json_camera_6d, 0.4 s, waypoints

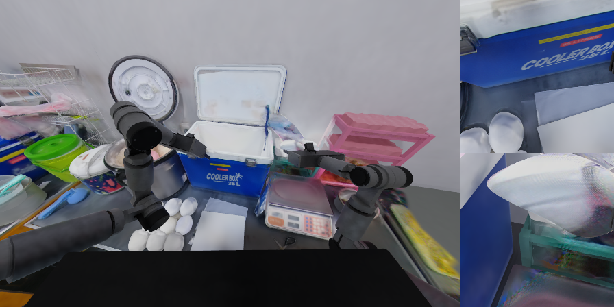R 309 -12 609, -3 -22 97, 100 -3 3, 92. L -137 3 551, 24 27 93, 92 25 -31, 92. Base. Camera 746, 0 -77 -64
{"right": {"position": [0.309, -0.012, 0.609], "rotation": [-0.020, -0.975, -0.221, 0.999, -0.026, 0.026], "gripper": 0.092}, "left": {"position": [-0.137, 0.003, 0.551], "rotation": [0.320, -0.929, 0.185, 0.916, 0.254, -0.310], "gripper": 0.092}, "base": [0.000, 0.000, 0.000]}

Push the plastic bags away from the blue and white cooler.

{"right": {"position": [0.301, -0.109, 0.647], "rotation": [-0.036, -0.978, -0.207, 0.998, -0.047, 0.046], "gripper": 0.092}, "left": {"position": [-0.157, 0.034, 0.529], "rotation": [0.316, -0.917, 0.244, 0.926, 0.241, -0.291], "gripper": 0.092}, "base": [0.000, 0.000, 0.000]}
